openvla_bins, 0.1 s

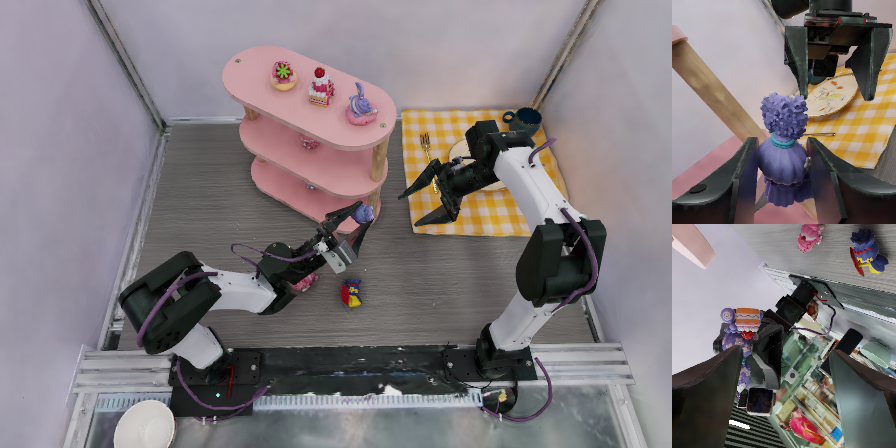R 165 -35 873, -75 34 57, 53 82 21, 63. L 55 -20 829, 81 -59 -6, 59 79 17, 35. Camera 955, -1 -50 -87

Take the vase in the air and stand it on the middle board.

123 134 130 127 136 127 186 119 125 126 125 131 126 0
